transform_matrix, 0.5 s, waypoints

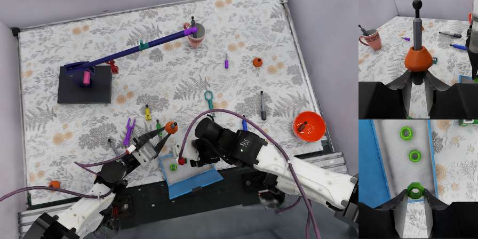R 130 -56 97, -7 57 -82, 100 3 -6, 24. L 221 28 164, 47 -88 11, -87 -48 -13, 18. Camera 116 9 883, 18 -3 -98, -18 -98 0
right matrix: 0.011 0.997 -0.070 0.130 0.818 0.031 0.575 -0.056 0.575 -0.064 -0.815 0.097; gripper: 0.024
left matrix: -0.169 -0.868 0.467 0.221 0.029 -0.478 -0.878 0.028 0.985 -0.135 0.106 0.164; gripper: 0.018

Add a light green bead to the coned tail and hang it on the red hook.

right matrix: 0.401 0.887 0.229 0.206 0.587 -0.441 0.679 -0.022 0.703 -0.138 -0.698 0.234; gripper: 0.000
left matrix: -0.131 -0.862 0.489 0.219 -0.033 -0.490 -0.871 0.032 0.991 -0.130 0.035 0.140; gripper: 0.000
